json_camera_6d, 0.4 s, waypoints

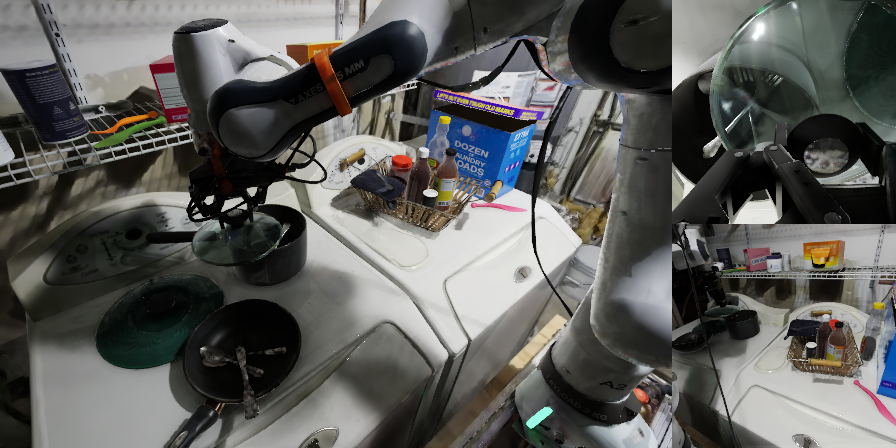R -199 -8 654, -7 72 69, -91 24 -35, 54. Camera 557, 3 -81 -58
{"arm": {"position": [-0.199, -0.008, 0.654], "rotation": [0.419, 0.652, -0.632, -0.905, 0.244, -0.349], "gripper": 0.054}}

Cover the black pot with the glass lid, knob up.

{"arm": {"position": [-0.173, -0.049, 0.691], "rotation": [0.438, 0.659, -0.611, -0.893, 0.245, -0.377], "gripper": 0.014}}
